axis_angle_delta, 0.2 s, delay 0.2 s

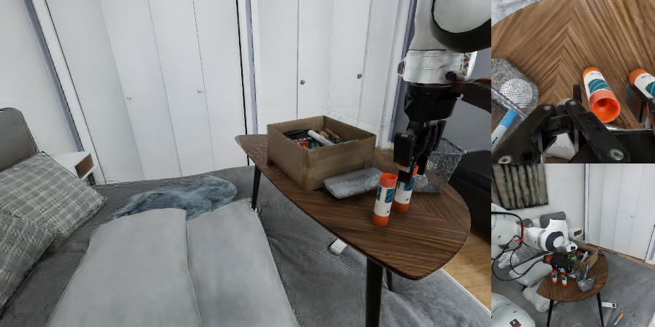R 359 40 91, -1 0 -100, -31 95 0, 50. Camera 34 463 335, 87 -25 -42, -31 -95 -6

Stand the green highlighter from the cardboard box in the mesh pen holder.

position: 0.1 -0.1 0.4; rotation: -0.49 -0.65 -0.58 0.1; gripper: 5.0
